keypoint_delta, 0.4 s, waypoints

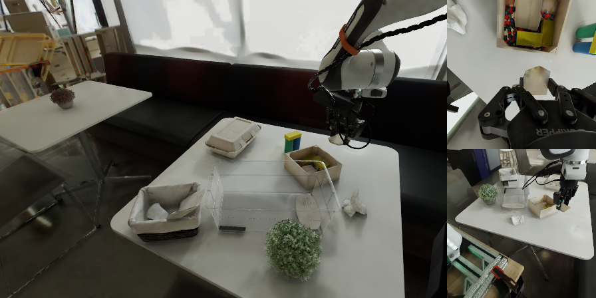R 373 476 731, -1 100 3, -44 -3 90, 55. Camera 573, -4 56 83, 100 7 0

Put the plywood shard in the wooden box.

R410488443494497534511502451
